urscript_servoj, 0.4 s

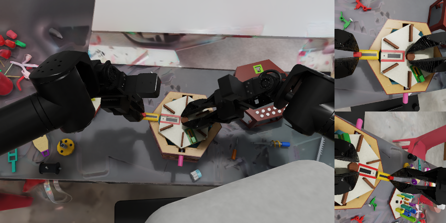R joints -41 -47 64 -102 -24 17 48, 377 -6 148, -6 77 -63, 100 9 1, 19. L joints -62 51 -80 -112 11 45 -59, 401 119 144, -6 -34 -94, -99 17 0, 10. Camera 151 56 914, 31 -2 -95, -5 -100 0
servoj([-0.7124, -0.8126, 1.1163, -1.7732, -0.4268, 0.3041, 0.8437]) # right
rq_move(201) # right
servoj([-1.0798, 0.8858, -1.3973, -1.9597, 0.1929, 0.7912, -1.0237]) # left
rq_move(229) # left

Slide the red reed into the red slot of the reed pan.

rq_move(255) # right
servoj([-1.0883, 0.8730, -1.4071, -1.9610, 0.1838, 0.7978, -1.0318]) # left
rq_move(255) # left
